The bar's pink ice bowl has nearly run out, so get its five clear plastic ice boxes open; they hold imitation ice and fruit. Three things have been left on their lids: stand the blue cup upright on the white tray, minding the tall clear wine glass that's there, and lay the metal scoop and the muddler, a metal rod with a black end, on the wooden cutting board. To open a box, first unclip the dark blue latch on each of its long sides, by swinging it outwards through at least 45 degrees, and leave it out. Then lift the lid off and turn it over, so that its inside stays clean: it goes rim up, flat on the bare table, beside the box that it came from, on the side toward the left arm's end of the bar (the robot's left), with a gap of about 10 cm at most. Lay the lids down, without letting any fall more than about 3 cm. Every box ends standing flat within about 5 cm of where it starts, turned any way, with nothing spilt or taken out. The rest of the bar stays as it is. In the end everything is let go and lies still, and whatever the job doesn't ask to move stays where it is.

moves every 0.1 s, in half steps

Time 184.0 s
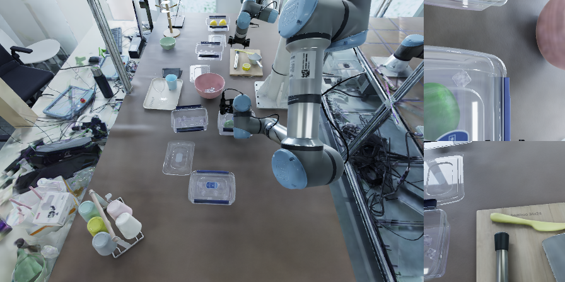C553 R547721621500586551599509485088 L535729473504579561505439579032

L502488536
L502492542
L503494544
L502498542
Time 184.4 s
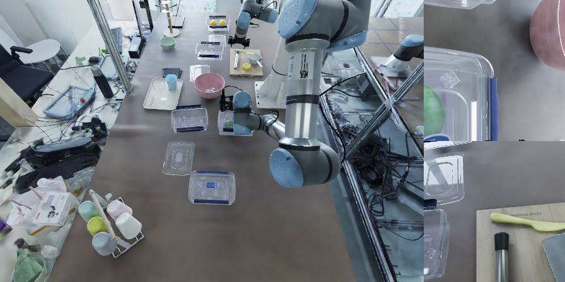C553 R547721621500586551599509485088 L535728478504579561505439579032

L504500540
L504506534
L503510528
L503512524
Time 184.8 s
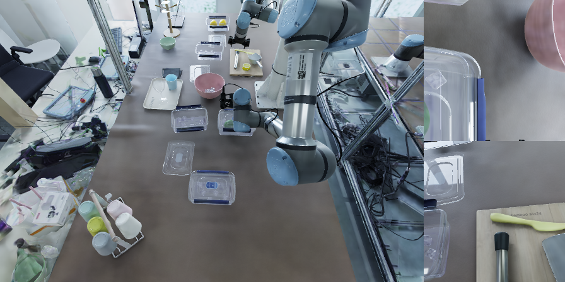C553 R547721621500586551599509485088 L535729482504579561505438579032

L500514522
L500514522
L501514524
L503518524
